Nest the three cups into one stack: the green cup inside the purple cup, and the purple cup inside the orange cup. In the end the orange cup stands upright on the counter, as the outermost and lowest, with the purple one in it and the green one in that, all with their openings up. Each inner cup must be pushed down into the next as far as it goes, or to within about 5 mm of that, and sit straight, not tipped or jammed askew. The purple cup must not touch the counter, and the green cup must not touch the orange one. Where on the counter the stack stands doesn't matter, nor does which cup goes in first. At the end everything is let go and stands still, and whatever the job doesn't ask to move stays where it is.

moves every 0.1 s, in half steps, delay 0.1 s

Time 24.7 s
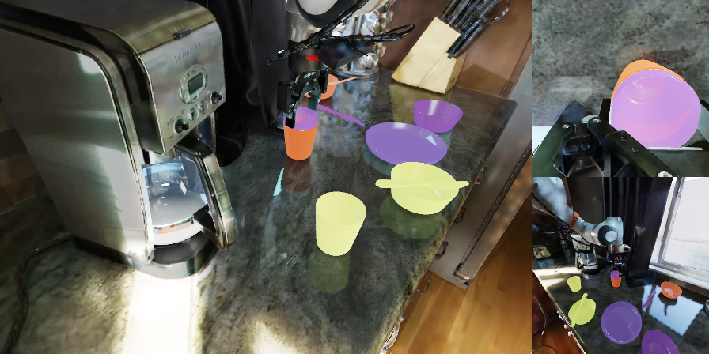C538 R520586412501600500433501426076e602475336

R498512502500500500512
R498512502500500500512
R500508502498500500506
hold
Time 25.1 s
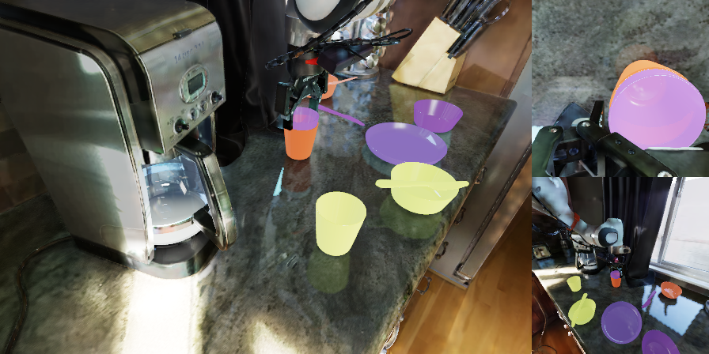C538 R520589412501600500433501426088e601476337

R500486502
R498482500
R500484498
R502488494
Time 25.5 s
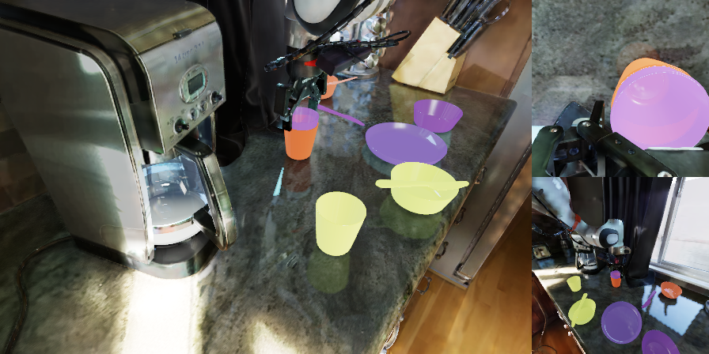C538 R520589413501600501433501426088e601476338

R504492492
R506494490
R506470490
R504446492
